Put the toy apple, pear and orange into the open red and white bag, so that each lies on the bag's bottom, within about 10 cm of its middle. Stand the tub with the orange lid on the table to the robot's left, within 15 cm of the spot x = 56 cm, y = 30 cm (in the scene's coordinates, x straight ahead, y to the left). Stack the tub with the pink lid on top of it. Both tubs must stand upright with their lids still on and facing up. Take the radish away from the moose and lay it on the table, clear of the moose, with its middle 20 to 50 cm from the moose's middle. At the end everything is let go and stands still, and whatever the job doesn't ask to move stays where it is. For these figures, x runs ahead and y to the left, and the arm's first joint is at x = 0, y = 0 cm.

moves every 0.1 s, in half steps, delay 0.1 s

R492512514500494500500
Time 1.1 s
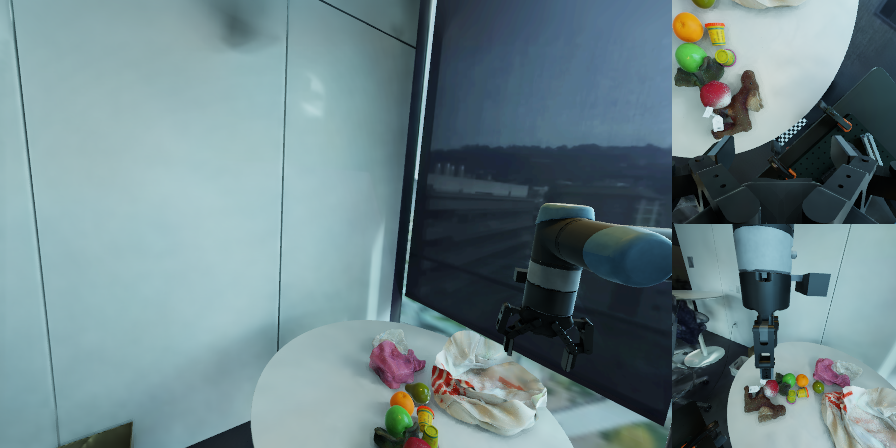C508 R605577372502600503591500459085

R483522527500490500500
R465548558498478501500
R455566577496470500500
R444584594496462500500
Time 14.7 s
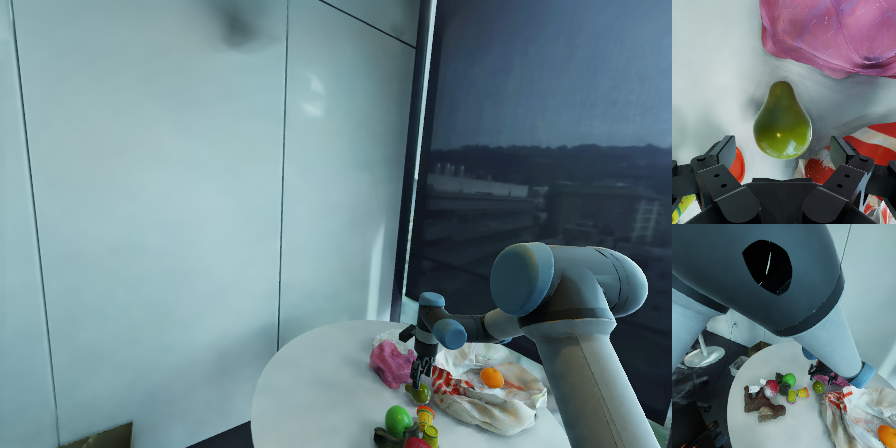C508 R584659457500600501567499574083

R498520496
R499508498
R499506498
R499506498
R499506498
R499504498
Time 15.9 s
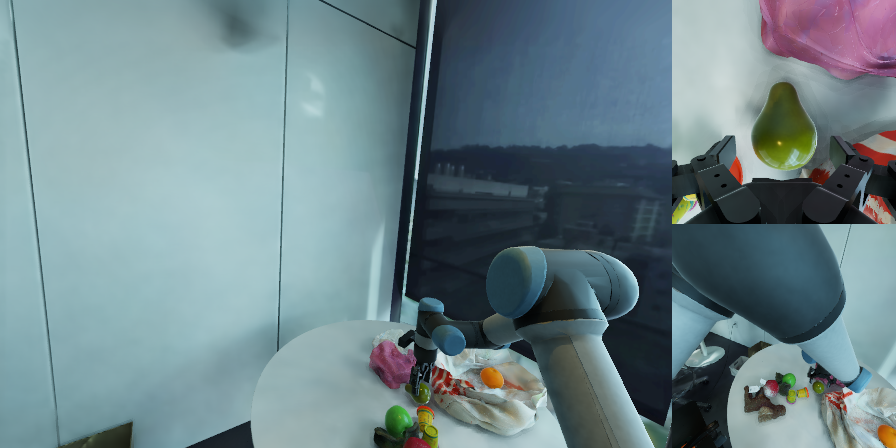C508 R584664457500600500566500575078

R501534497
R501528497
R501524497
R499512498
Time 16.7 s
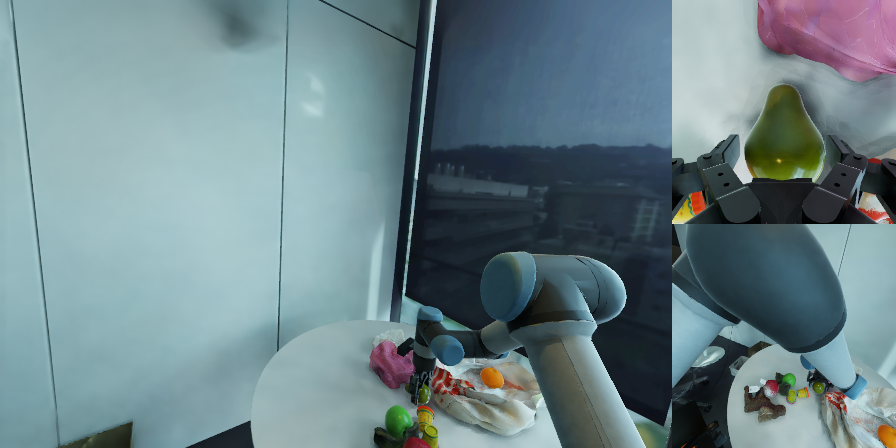C508 R584669457500600500566500575069

R500496500500500500460
R500496500502500499460
R501496502502500499460
R501496502500500500460
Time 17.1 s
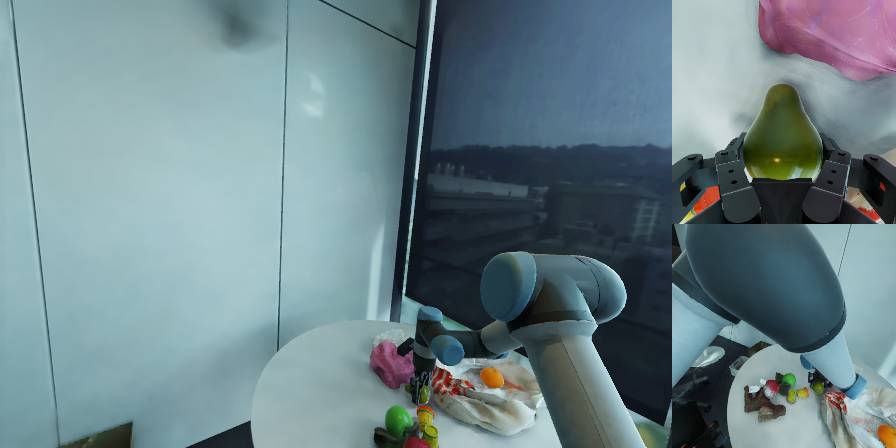C508 R584669456500600500566500575057

hold
hold
hold
hold
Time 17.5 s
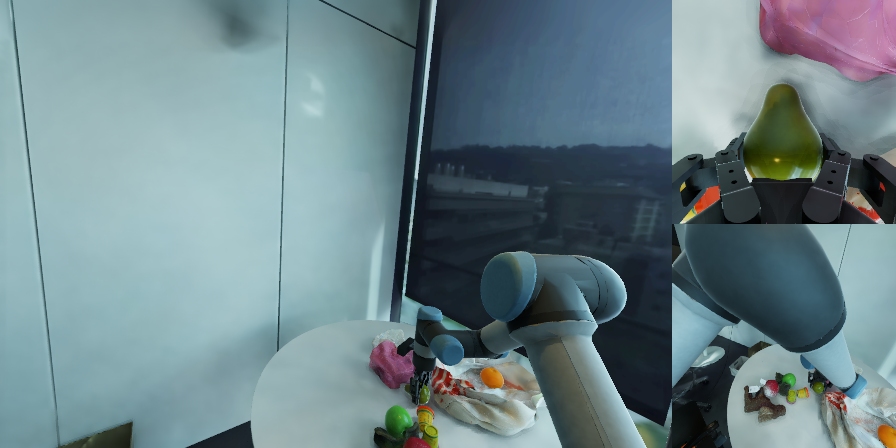C508 R584669456500600500566501575057

R503482501
R503464501
R501424502
R501398502
R514376501502502499490
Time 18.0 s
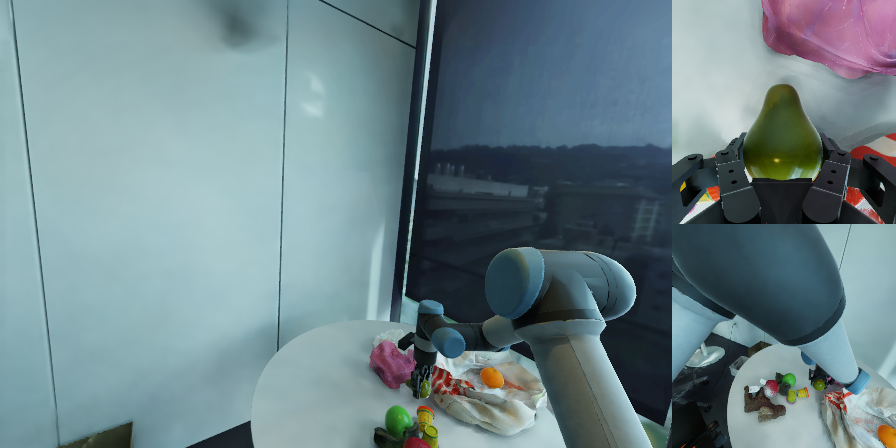C508 R584658456500600499566501575057

R528376501502504499490
R565400499502508499490
R594424497500512500490
R624458494500514500490
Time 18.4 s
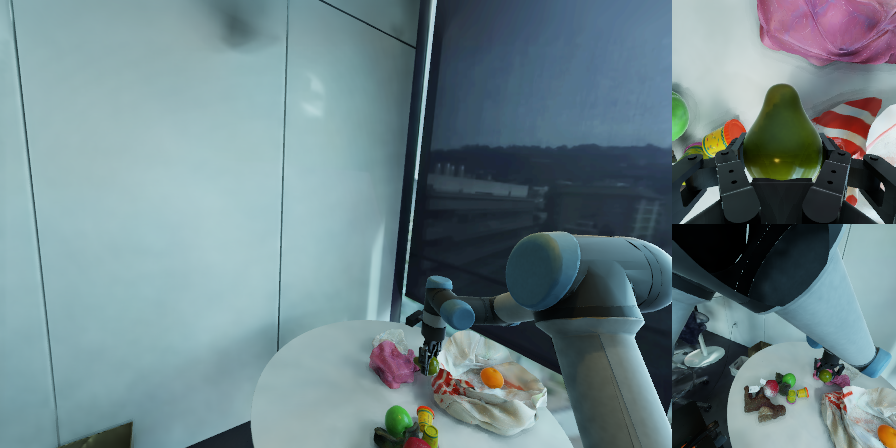C508 R593640456500600500569500572057

R633472493500516500490
R623486492500514500490
R608488493500512500490
R577492495500508500490
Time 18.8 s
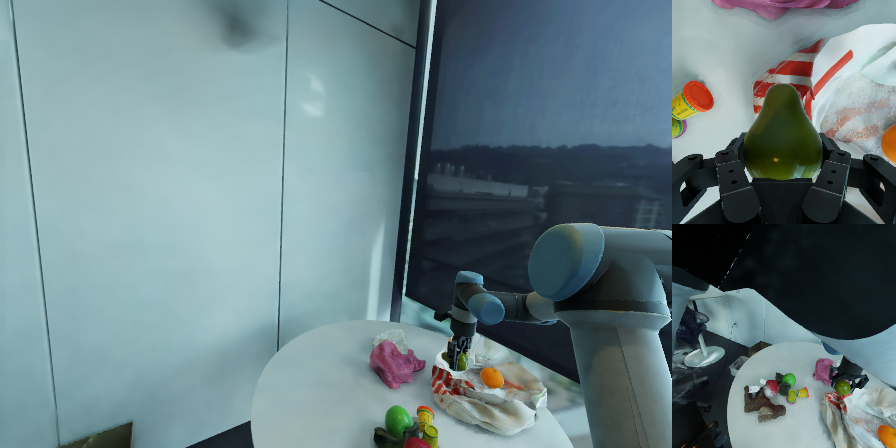C508 R613636455500600500575500566057

R556494494500506500490
R526496497
R511498499
hold
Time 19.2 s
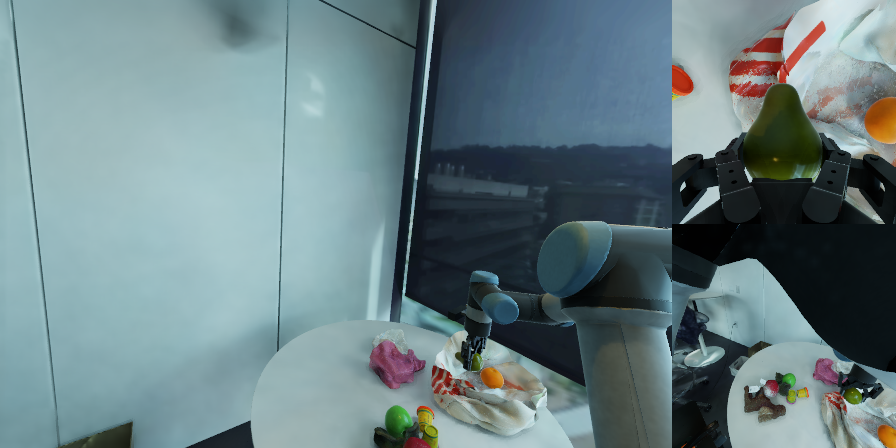C508 R622635455500600500577500563057

hold
R511504512500486500490
R522508524500474500490
R548520554500444500490
R565528574498424501490
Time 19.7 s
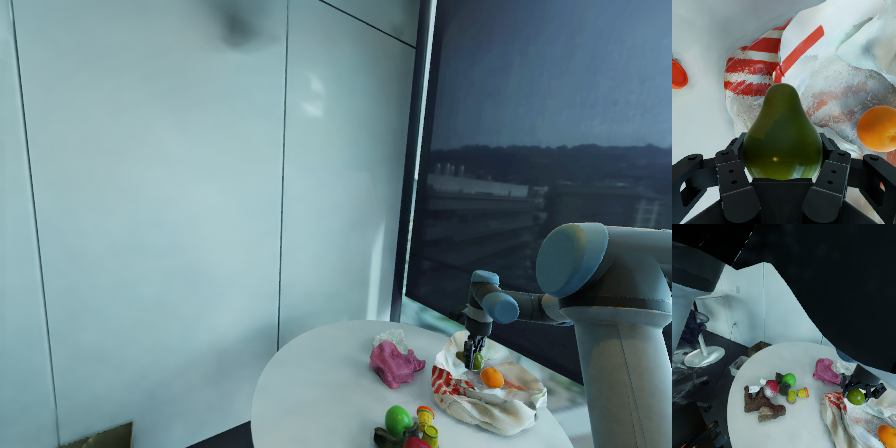C508 R626636458500600501567499574057

R573544583498416501490
R566554575498424501490
R541586546500452500490
R523608526500474500490
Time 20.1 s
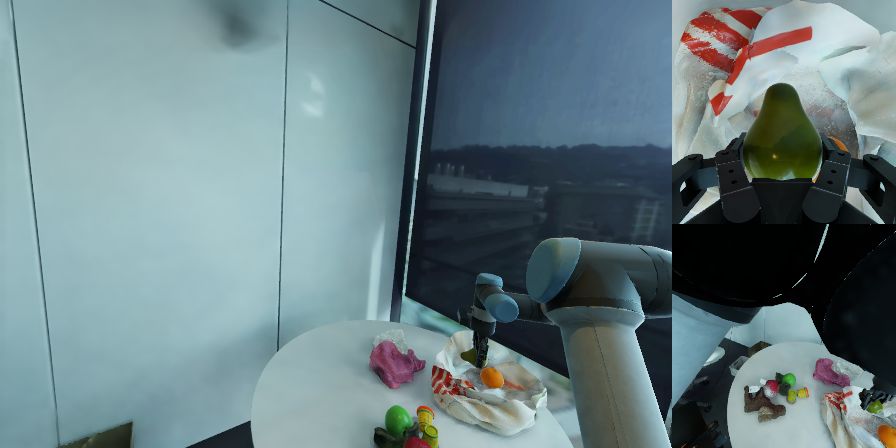C508 R638645472500600500524500597057

R506612506
R504598503
R501574497
R501560497
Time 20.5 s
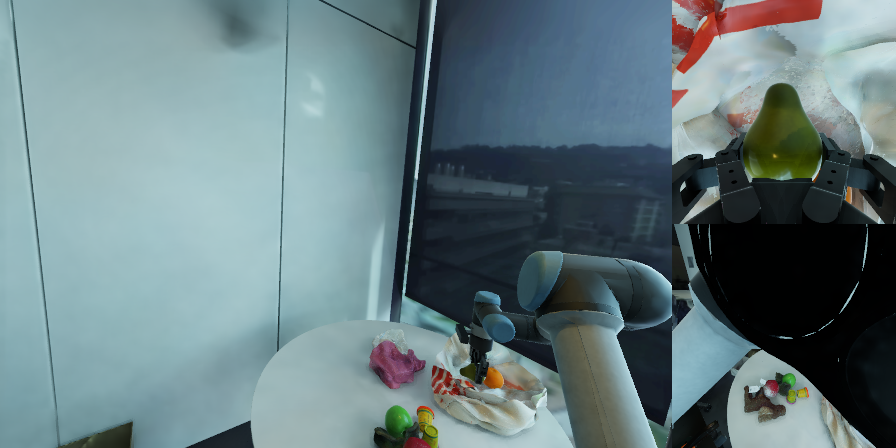C508 R638662473500600500522500598057

R501542497
R501536497
R500522496
R501514497
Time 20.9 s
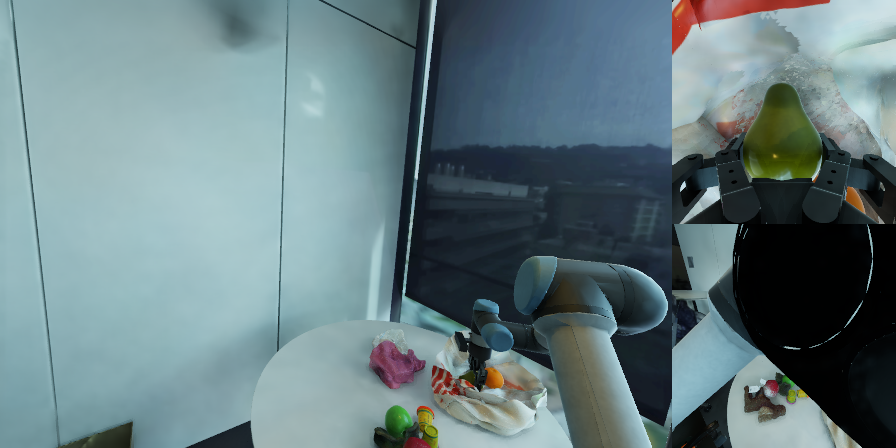C508 R638667473500600500522500598057

R501508497
R501508497
R501508497
R501508497
R500504500
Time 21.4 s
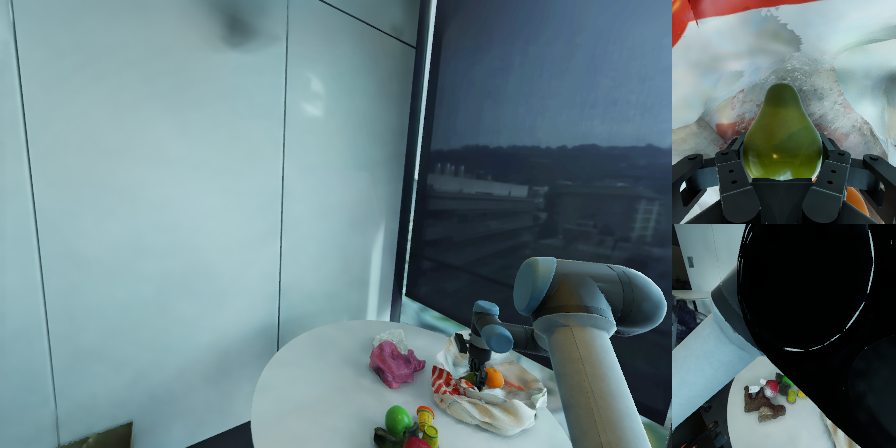C508 R638668473500600500522500598057

hold
hold
R500502500500500500515
R500502500500500500515
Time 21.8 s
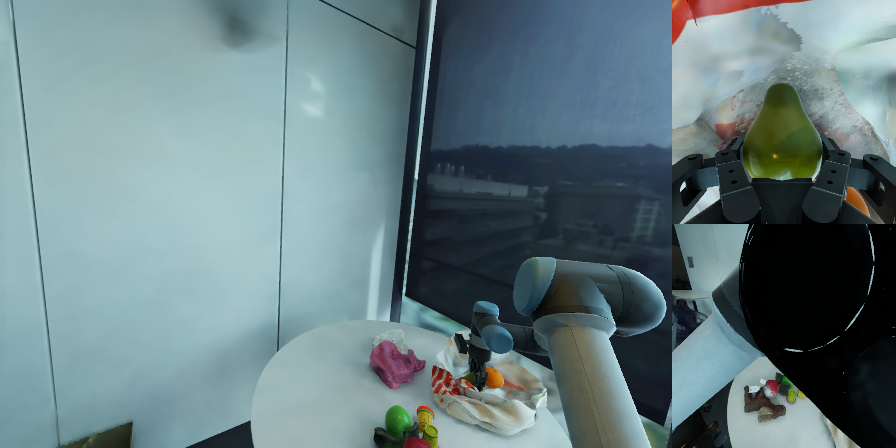C508 R639668473500600500522500598057

R500502500500500500515
R499500498500500500512
hold
hold
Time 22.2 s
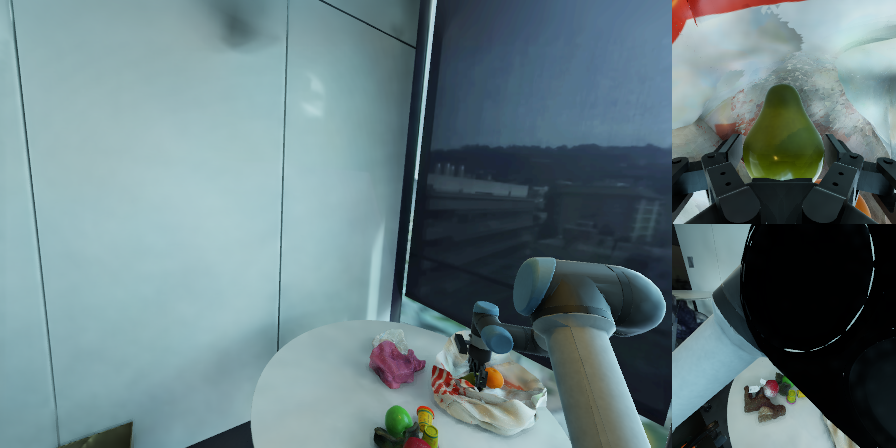C508 R638669473500600500522500598072

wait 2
R501478502
R501458502
R501416502
R501386502
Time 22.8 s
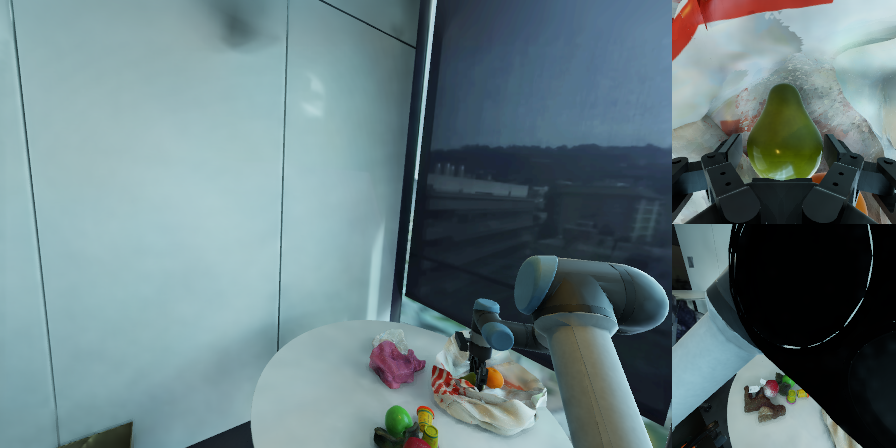C508 R638663473500600500522500598072

R491370496500504500513
R479378491500510500513
R445416471502528499512
R419446455502542499500
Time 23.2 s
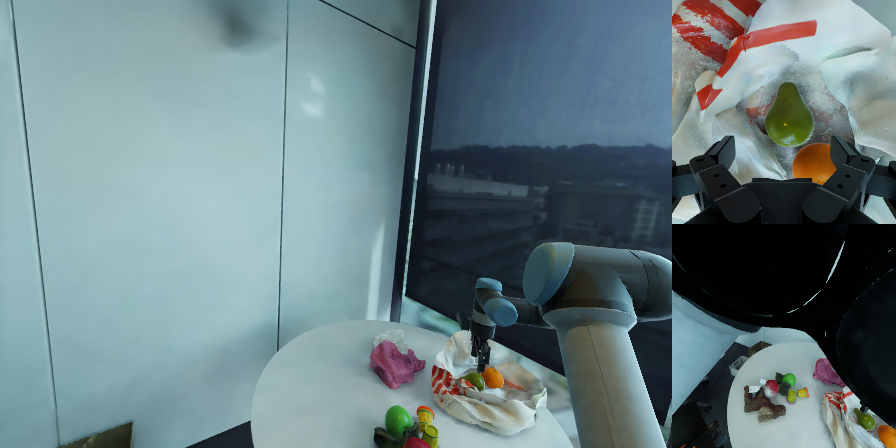C508 R636645471500600499526501596085

R389480435502556499500
R382490430500562500500
R372502424500566500500
R373500426500566500500
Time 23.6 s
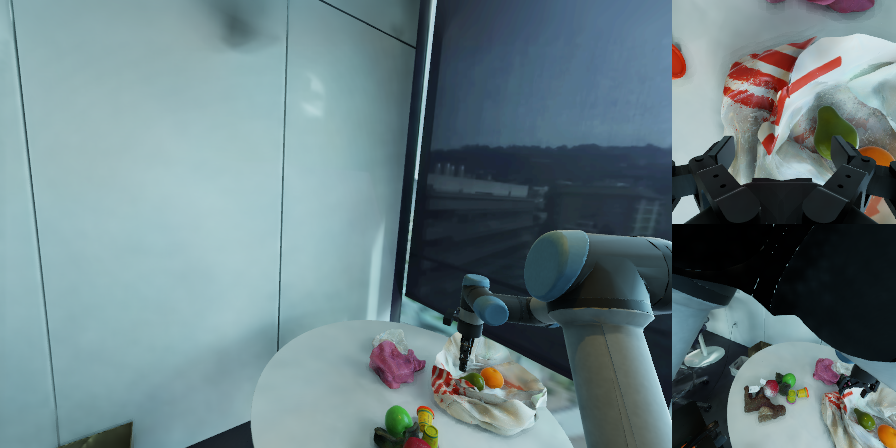C508 R615641458500600499562501578085

R372502424502564499500
R372502424502564499500
R372502424502564499500
R373502426500566500500
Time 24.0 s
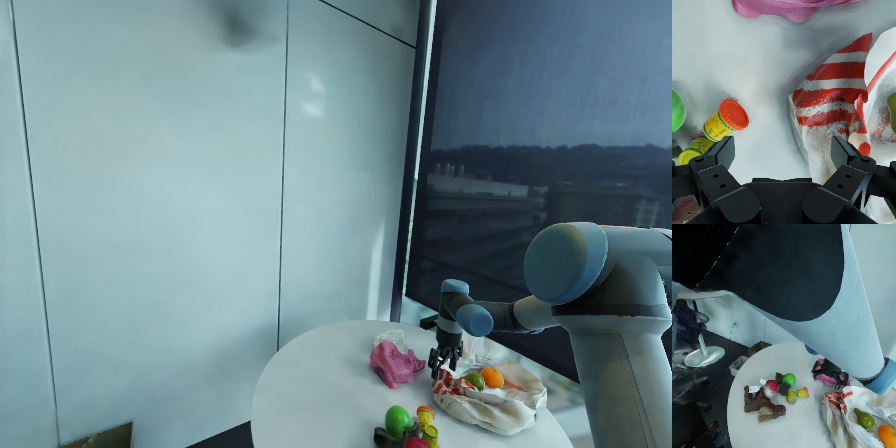C508 R592642444500600500588500547085

R374502423500566500500
R374504423500566500500
R381512428502560499500
R391522434502554499500
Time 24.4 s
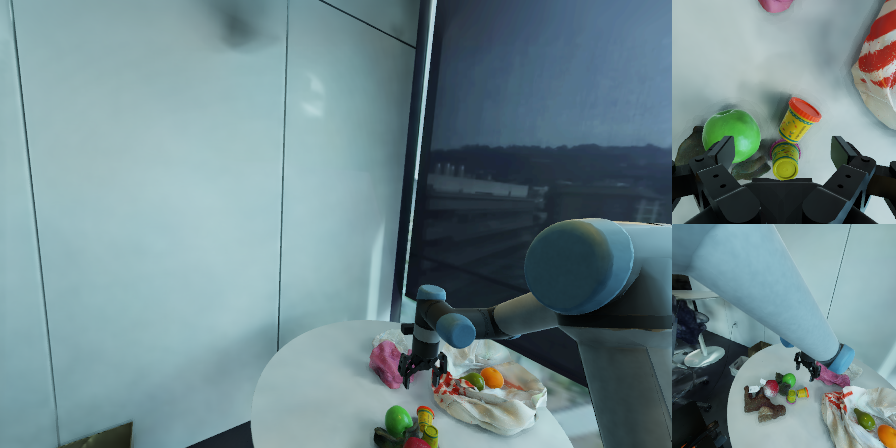C508 R569644431500600499600500507085

R424546453500538500500
R451568470500524500500
R480570488500510500500
R489556492
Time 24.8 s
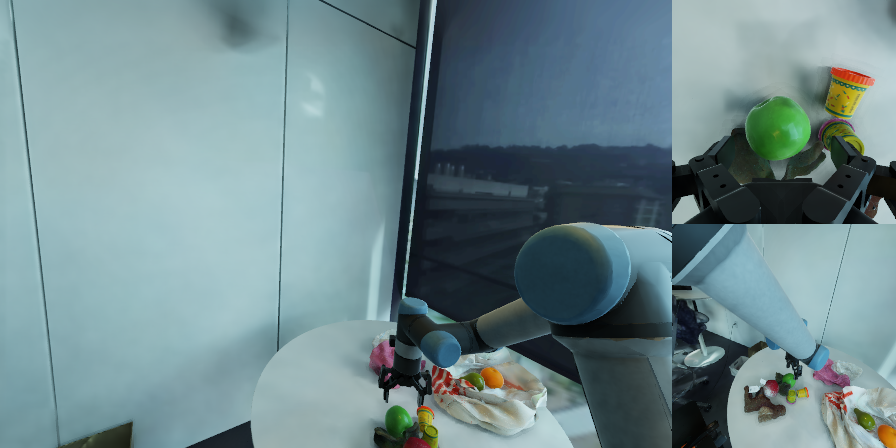C508 R559652425500600500599500489085

R498530496
R498514496
R498504496
R498504496
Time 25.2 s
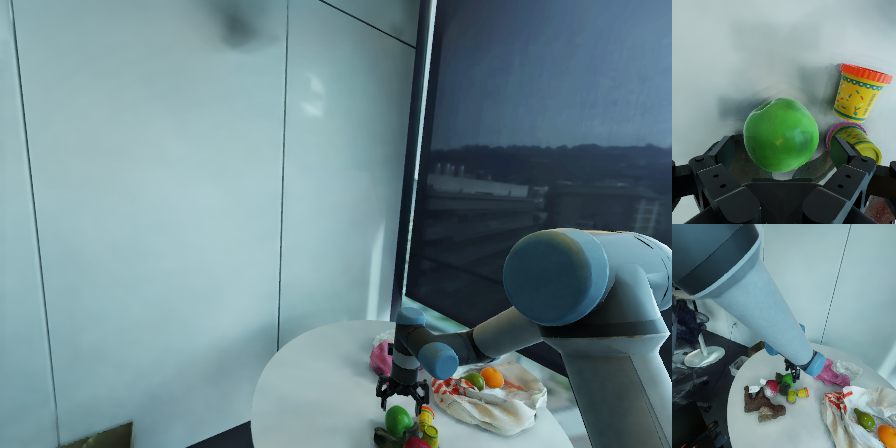C508 R558657424500600500599500488085

R499502498
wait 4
R499518498
R496538497
R498550496
R499548498
R502536499
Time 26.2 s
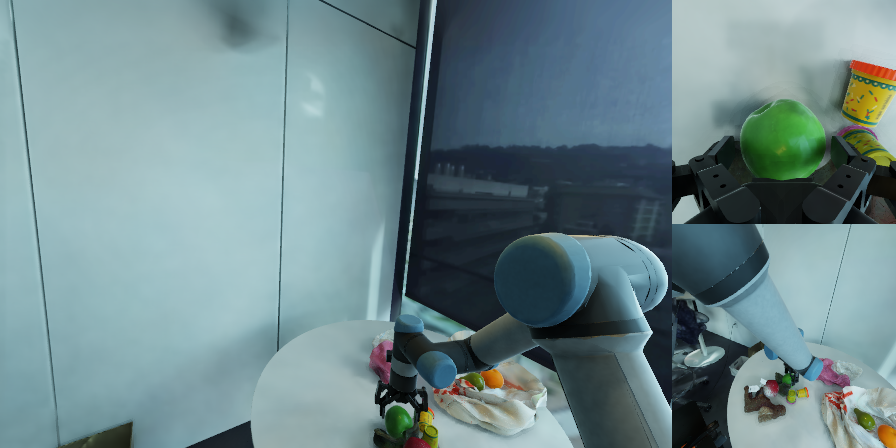C508 R558664424500600500599500488085

R500528500
R502514499
R502508499
R502500499500500500460
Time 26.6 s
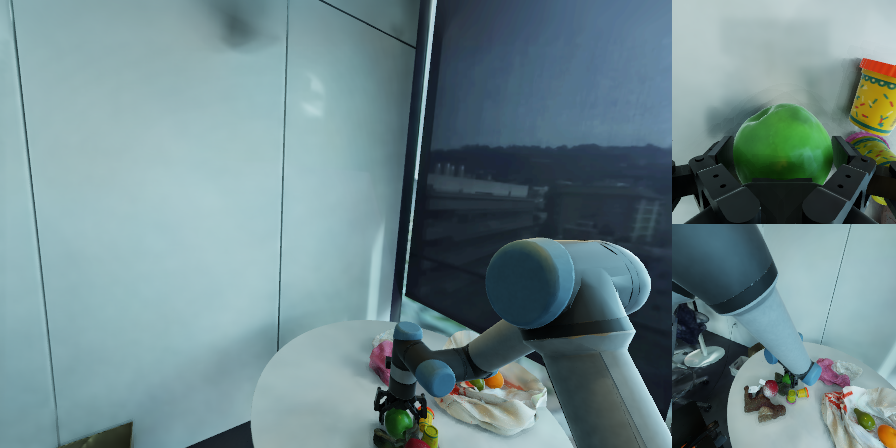C508 R558668424500600500599500488085

R502496499500500500460
R502496499500500500460
R502498499500500500460
R500498500500500500460
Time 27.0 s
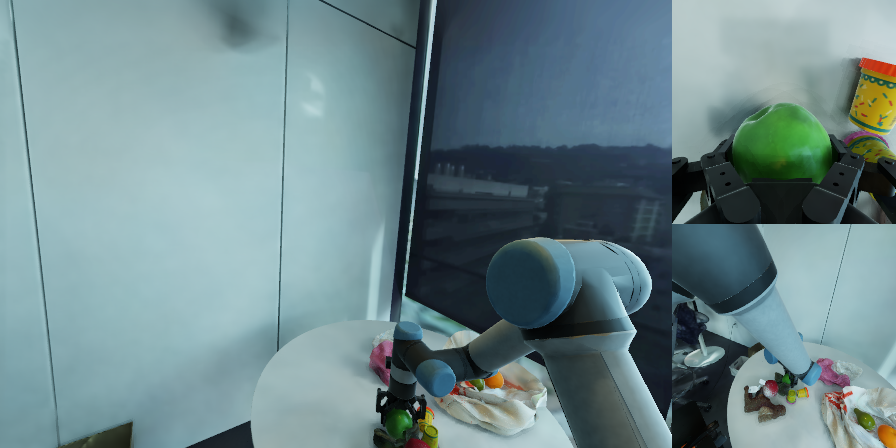C508 R558667424500600500599500488072

R500498500500500500460
R500476500500500500460
R502456499
R503408501
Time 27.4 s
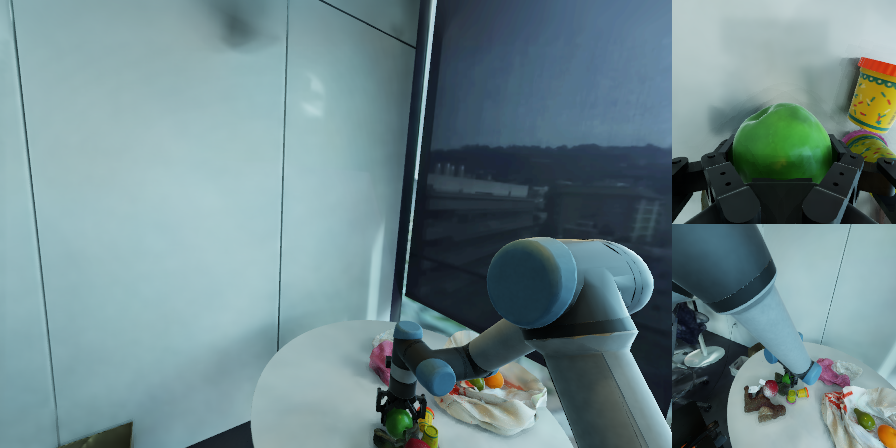C508 R558664424501600500599499488072

R505376504
R532364517501498502490
R560380526501496502490
R604422541501492502490
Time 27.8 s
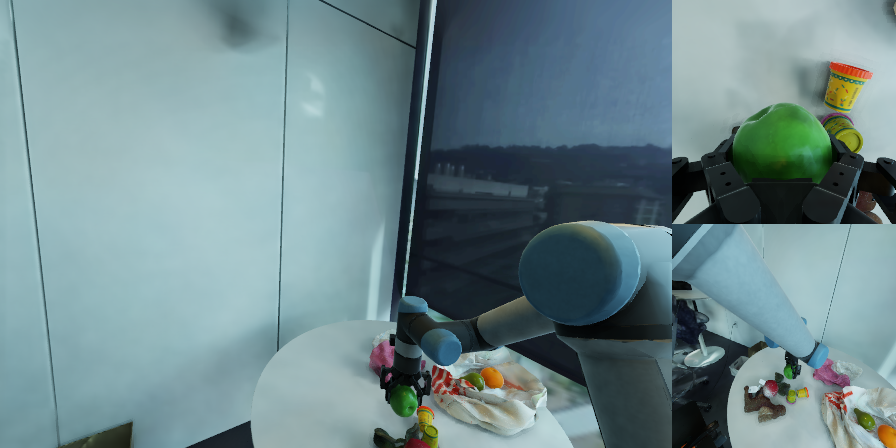C508 R563644425500600499599500489072

R628452551503490501490
R647480557502488499490
R647484557502488499490
R649488556500488500490
